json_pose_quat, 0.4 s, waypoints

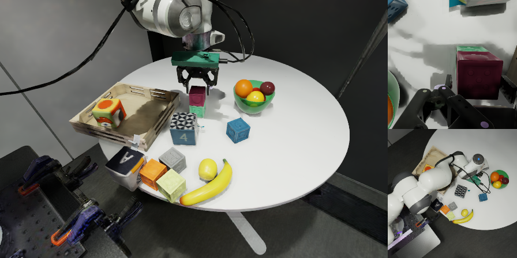R 687 -46 90, 0 0 -100, -45 89 0, 72. Camera 207 -415 478, 56 46 -69, 61 -79 -3
{"arm": {"position": [0.687, -0.046, 0.090], "rotation": [0.001, -0.233, 0.972, 0.001], "gripper": 0.072}}

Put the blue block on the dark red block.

{"arm": {"position": [0.686, -0.049, 0.122], "rotation": [0.001, -0.234, 0.972, 0.002]}}
